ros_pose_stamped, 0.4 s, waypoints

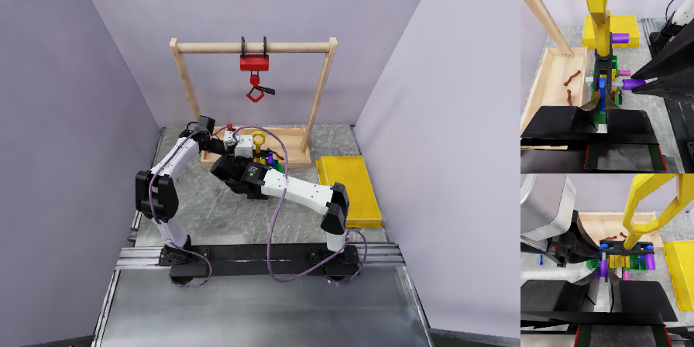R 289 53 281, 92 -4 -40, -4 -100 1, 16. L 344 66 236, -5 -94 -34, -100 5 -1, 9. Camera -184 0 968, 53 -1 -85, -1 -100 0
right_pose: {position: {x: 0.2886, y: 0.0532, z: 0.2810}, orientation: {x: 0.836, y: -0.013, z: 0.549, w: 0.014}}
right_gripper: {position: 0.0158}
left_pose: {position: {x: 0.3437, y: 0.0662, z: 0.2360}, orientation: {x: 0.561, y: -0.596, z: 0.398, w: 0.414}}
left_gripper: {position: 0.0089}

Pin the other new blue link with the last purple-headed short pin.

right_pose: {position: {x: 0.2927, y: 0.0550, z: 0.2820}, orientation: {x: 0.829, y: -0.023, z: 0.558, w: 0.013}}
right_gripper: {position: 0.0000}
left_pose: {position: {x: 0.3437, y: 0.0661, z: 0.2362}, orientation: {x: 0.562, y: -0.595, z: 0.398, w: 0.414}}
left_gripper: {position: 0.0000}
